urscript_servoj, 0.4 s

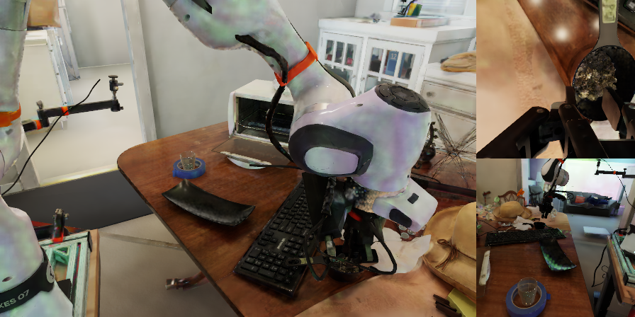R joints -7 22 -8 -119 25 142 -12, 582 -118 86, 8 19 -98, 36 91 20, 31. Camera 226 -481 542, 30 84 -46, 94 -34 -1
servoj([-0.1137, 0.3895, -0.1392, -2.0819, 0.4287, 2.4818, -0.2144])
rq_move(165)

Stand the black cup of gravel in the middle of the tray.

servoj([-0.1263, 0.4091, -0.1327, -2.0456, 0.4504, 2.4495, -0.2565])
rq_move(163)
